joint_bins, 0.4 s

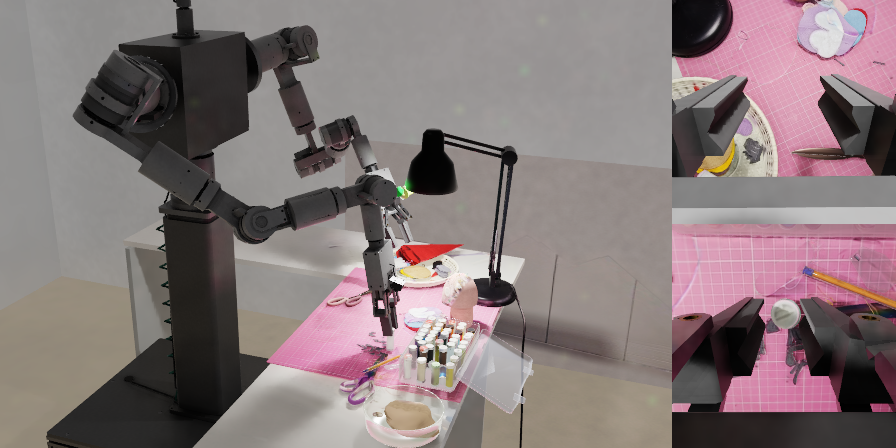R joints 148 -96 -115 -50 17 92 45, 494 -86 60, 18 -1 -98, -4 -100 1, 24. L joints 73 85 -53 -116 -2 91 -35, 432 230 153, 48 -24 -84, -45 -90 0, 49. Camera 931 -1680 922, -32 88 -34, 94 34 0

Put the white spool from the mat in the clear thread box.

128 128 128 128 128 128 128 40 128 128 128 128 128 128 128 173
